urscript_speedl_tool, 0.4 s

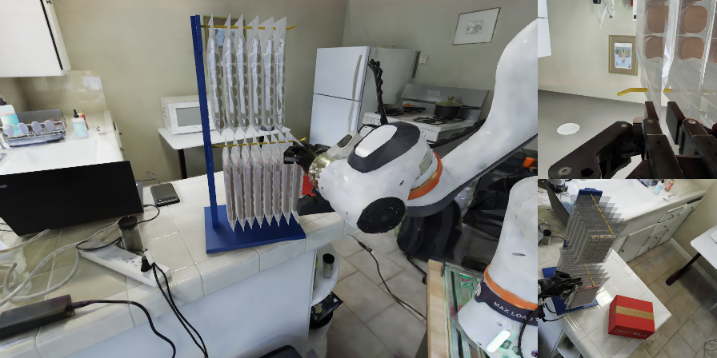R 79 205 642, -25 1 97, -97 0 -25, 16. Camera 466, 0 42 91, 100 0 0

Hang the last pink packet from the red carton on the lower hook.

speedl(in_tool([0.000, -0.013, -0.124, 0.00, 0.00, 0.00]), a=5)
rq_move(196)
